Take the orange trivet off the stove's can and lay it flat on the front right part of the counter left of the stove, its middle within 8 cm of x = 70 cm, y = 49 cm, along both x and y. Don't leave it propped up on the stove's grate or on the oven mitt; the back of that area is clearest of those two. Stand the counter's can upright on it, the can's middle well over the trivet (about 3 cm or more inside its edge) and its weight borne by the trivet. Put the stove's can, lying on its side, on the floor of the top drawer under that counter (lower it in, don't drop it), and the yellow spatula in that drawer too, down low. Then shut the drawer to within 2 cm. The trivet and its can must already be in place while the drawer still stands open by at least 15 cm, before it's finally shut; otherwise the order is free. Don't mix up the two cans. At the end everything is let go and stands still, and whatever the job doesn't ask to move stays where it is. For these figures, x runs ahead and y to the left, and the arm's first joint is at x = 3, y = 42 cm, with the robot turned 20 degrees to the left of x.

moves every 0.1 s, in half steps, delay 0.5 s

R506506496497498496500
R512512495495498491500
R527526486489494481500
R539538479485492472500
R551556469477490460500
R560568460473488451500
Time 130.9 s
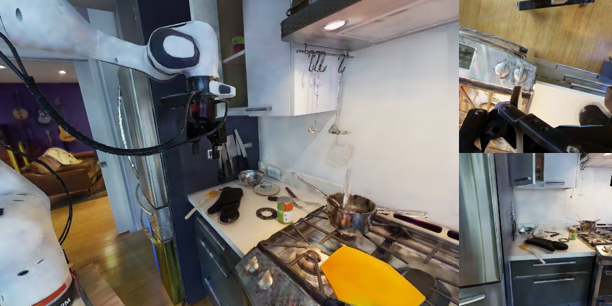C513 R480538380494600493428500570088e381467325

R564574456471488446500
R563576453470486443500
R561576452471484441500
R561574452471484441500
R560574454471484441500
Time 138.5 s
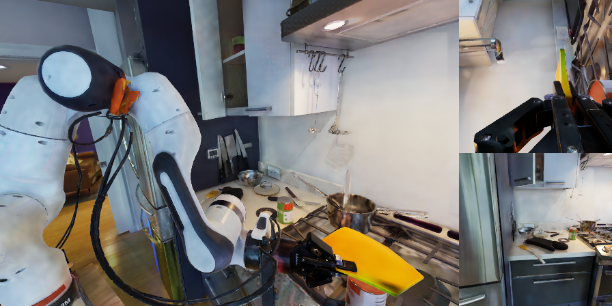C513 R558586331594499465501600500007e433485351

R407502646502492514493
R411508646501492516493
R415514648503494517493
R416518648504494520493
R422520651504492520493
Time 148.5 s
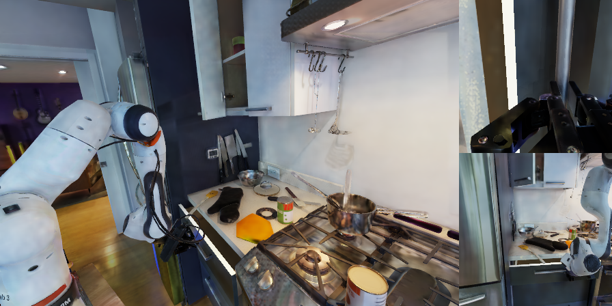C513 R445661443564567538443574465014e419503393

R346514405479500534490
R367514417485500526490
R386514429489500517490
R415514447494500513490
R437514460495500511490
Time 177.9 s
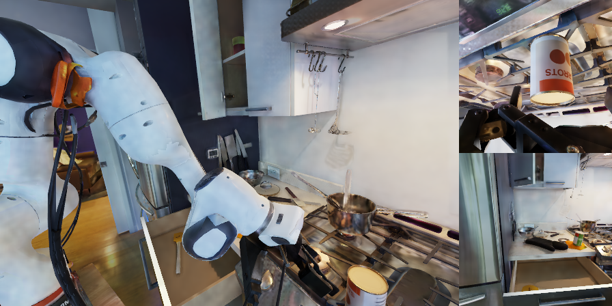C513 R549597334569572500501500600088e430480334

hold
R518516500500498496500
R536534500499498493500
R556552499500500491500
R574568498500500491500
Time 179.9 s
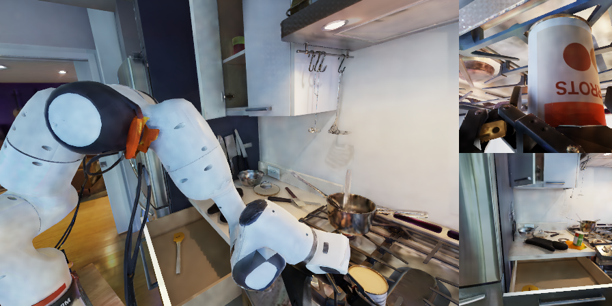C513 R574613335574567500500500600088e451501334

R499504497500500500460
R499504497500500500460
R499504497
R499504497
R499504497
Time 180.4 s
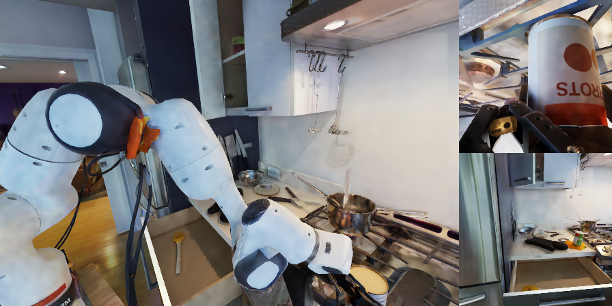C513 R574613334573568500501500600074e451501334

R498504499
R498504499
R498504499
R498504499
R498504499
R494480499
R491454500
R477420506498498504490
R461386516499498506490
R421384548496492518490
R384390579492488525490
R350414607490484535490
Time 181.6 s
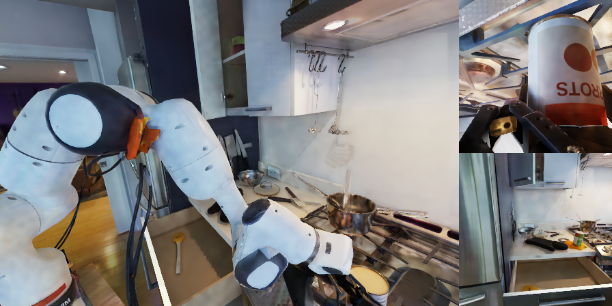C513 R574613334573568500501500600074e450500335

R329432619490482539490
R321444620490482539490
R321450611490482539490
R325452604491486538490
R329454599492488539490
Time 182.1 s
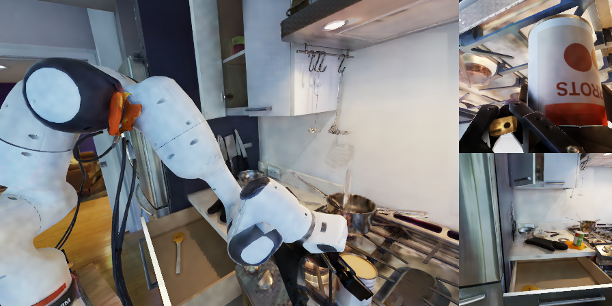C513 R564606342563578500495503600074e440490338

R335454597491488538490
R337454596491488538490
R341456598491488536490
R344458600491488536490
R346460601491488536490
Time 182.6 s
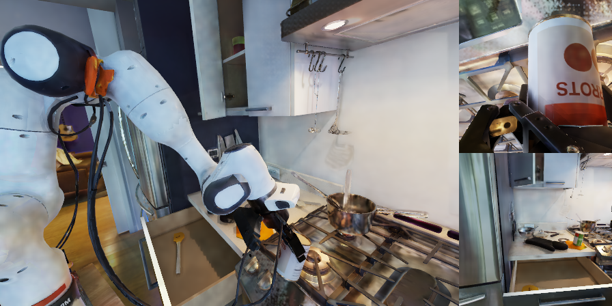C513 R534606366536593500479508597074e423477348

R348464602491488538490
R351476601491490538490
R356486599489490537490
R365510590487490536490
R374534581485492535490
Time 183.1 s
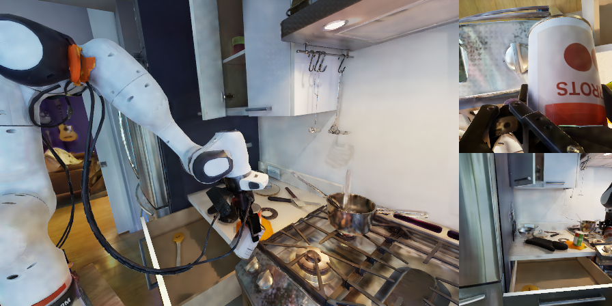C513 R504606386508600495464507593074e412473350

R391564563484494532490
R407584548486496529490
R424600532486498524490
R437608520485500522490
R450616511487500518490
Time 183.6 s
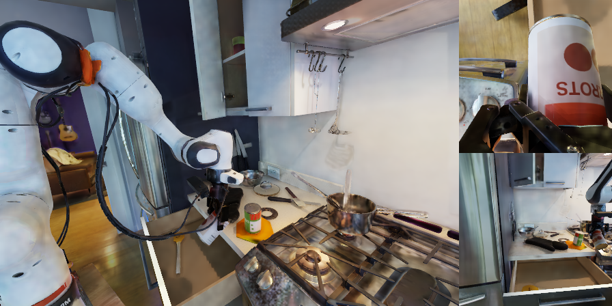C513 R474610404481597488452502588074e410474356

R459622507489500514490e552572576
R467626504490500511490e550580576
R470630501491500509490
R478622496490500506490
R483612494491500505490
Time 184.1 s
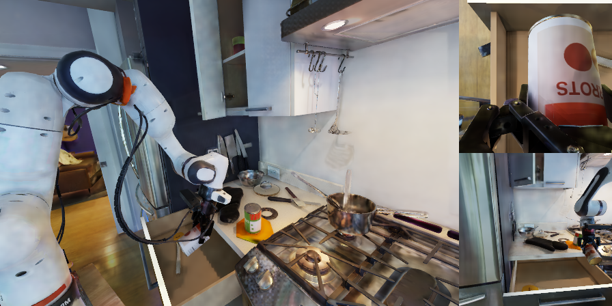C513 R455631409463590478448499585074e420483368

R488598492
R492588494
R496566498
R499548502
R505528504
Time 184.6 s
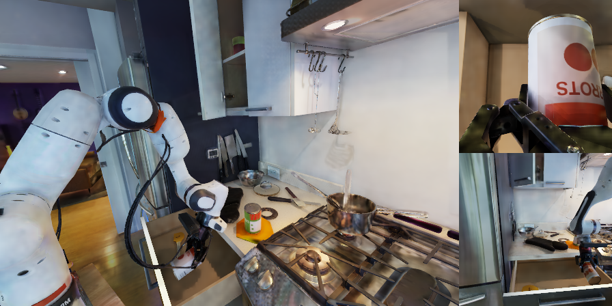C513 R446656408455585474447499585074e430498380

R510514507
R512506508
R512502508
R512494508
R510492507
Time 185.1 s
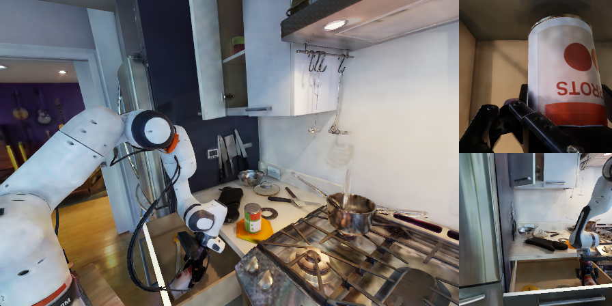C513 R441675405453584472447499585074e436512386

R510490507
R510490507
R510490507500500496514
R510490507500500496514
R509490504497500496514
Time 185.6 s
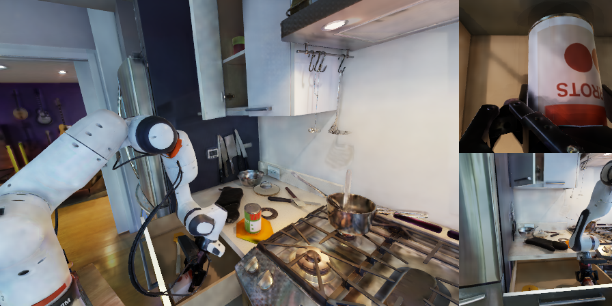C513 R441678405453584472447499585074e437515387

R507490499497500496508
R505490494
R502492492
R500494491
R495494491
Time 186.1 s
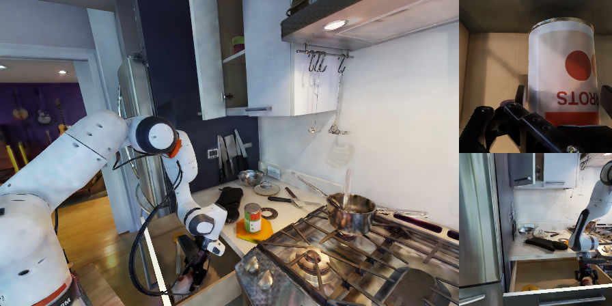C513 R442678406454584473447499585088e437515388

R495496493
R495496493
R495496496
R499496497
hold
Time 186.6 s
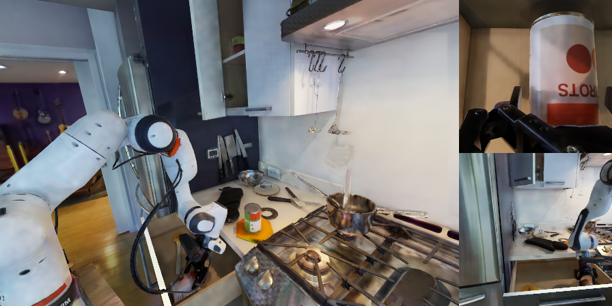C513 R443677406455585472447500585088e436514388

hold
hold
hold
hold
R504480502
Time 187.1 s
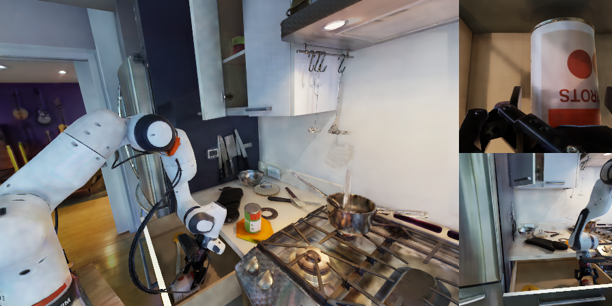C513 R442677406455585472447500585088e436513388

R507456504
R511426505
R513404506502500496500
R508374506506500492500
R500352504509500486500
R466344501512500479500
R434344499515500474500
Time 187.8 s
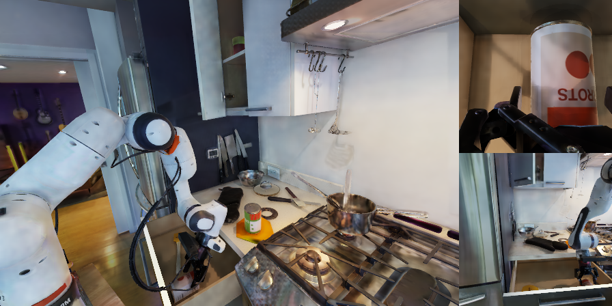C513 R443673406455584471447500585088e434509386

R383390498516500472500
R346434501519500471500
R322472500519500471500
R318492498518500473500
R325498499519502474500
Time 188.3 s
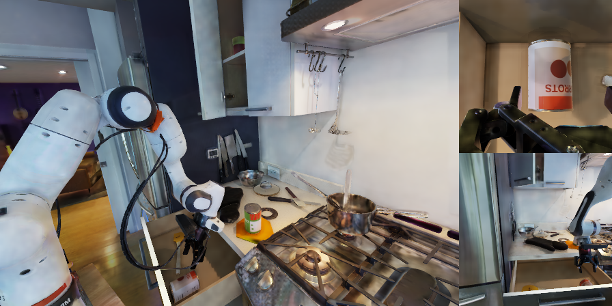C513 R442649409461589476448500585088e423492378

R331498504519502474500
R352512508519504476500
R370526512518502477500
R414556516514504485500
R451586518512504490500
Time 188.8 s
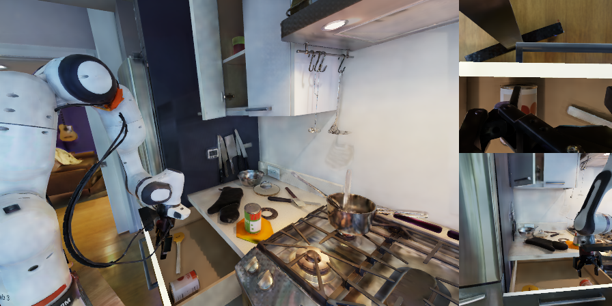C513 R410642409476596483446502584088e403478371

R486614520506504496500
R505632522
R512628526
R515620529
R517590533
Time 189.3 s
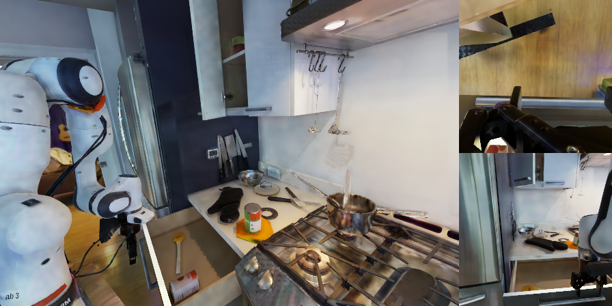C513 R386646409490599492446501584088e393479377

R521562535
R523538536504496500500
R525524535506496501500
R532518535506496501500
R538516536504496502500
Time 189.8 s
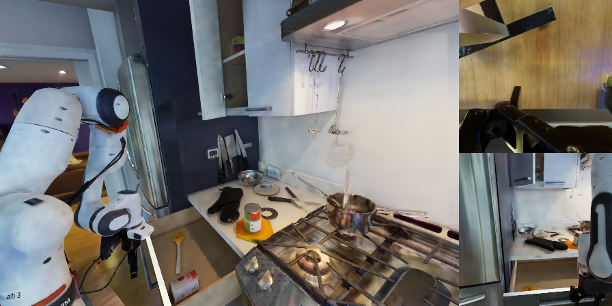C513 R387663409490599491449502586088e398492393

R554516544505496498500
R567518550506496496500
R597518570510496489500
R628520589515498483500
R649522604519500476500
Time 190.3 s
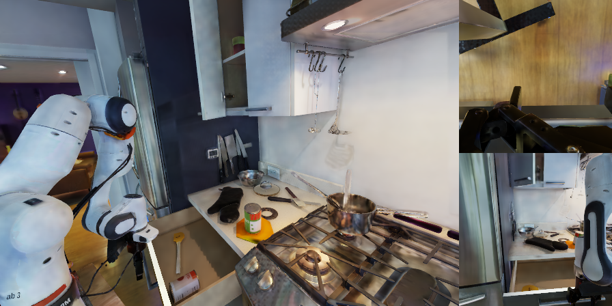C513 R391666413491599493449502586088e400497396

R664524611520500472500
R668524616522500468500
R667526615522498468500
R664528611522498468500
R658528608522496468500
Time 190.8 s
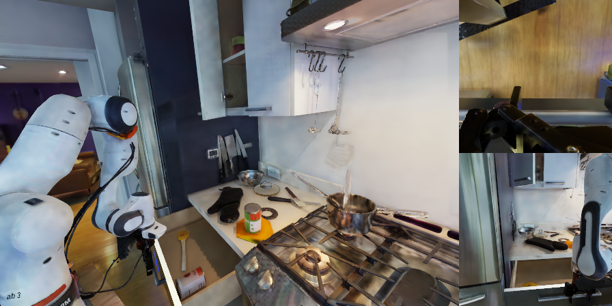C513 R402667420495600495448501585088e401498397

R655528607520494468500
R651530605520494468500
R645530600519494469500
R639530594517494470500
R621528581513494478500
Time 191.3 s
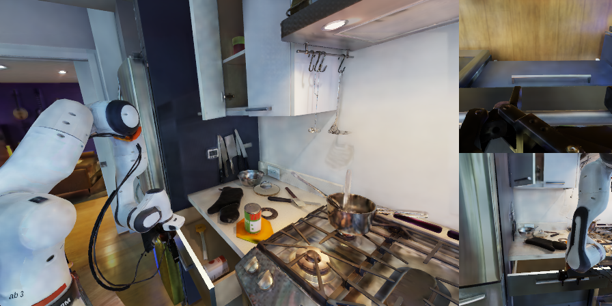C513 R428667436512599506450501586088e401503401

R602526570508494484500
R583524558505494489500
R568522547504494493500
R558522537502494496500
R549520531499494497500
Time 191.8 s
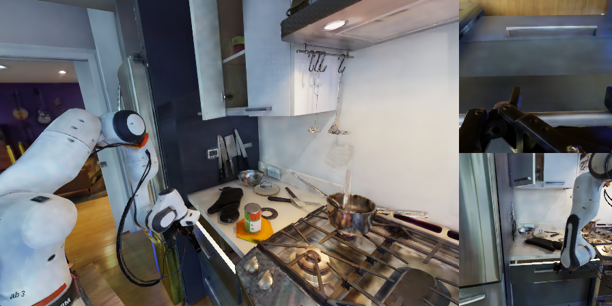C513 R451669450526595515450500587088e403512406

R540520522499494497500
R531518518499494497500
R527518513500494496500
R523518511499494497500
R522518511499494497500
